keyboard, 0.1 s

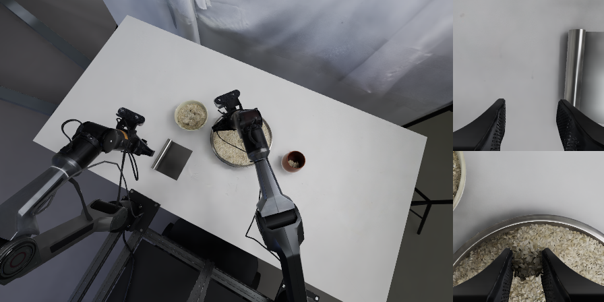R 15 702 312, -19 88 43, 91 0 41, 21. L -294 672 210, 2 97 24, 90 9 -43, 37. Camera 786, 0 96 26, 100 0 0

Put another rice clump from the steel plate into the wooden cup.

R> d7 r1 s6 e1 x7
